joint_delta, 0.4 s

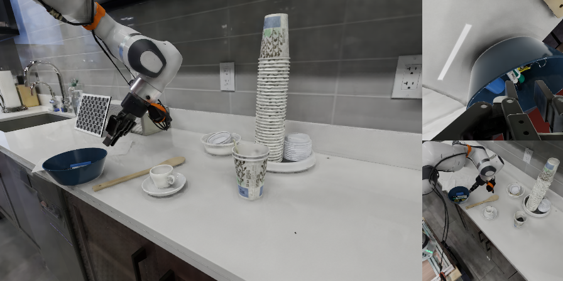R joints -7 26 8 -100 19 91 -119, 496 106 107, -54 38 -75, -80 -51 32, 24. Camera 143 -568 332, 75 58 -33, 60 -80 -5

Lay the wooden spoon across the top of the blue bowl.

R546419445405469608838506
